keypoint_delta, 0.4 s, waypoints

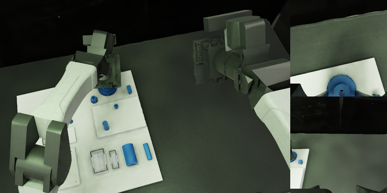R 158 592 394, -19 66 72, 97 1 24, 74. L -132 789 465, -2 87 49, 100 0 5, 53. Camera 819, -1 88 48, 100 1 0

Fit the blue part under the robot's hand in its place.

R500500500 L500497502496500500505500501
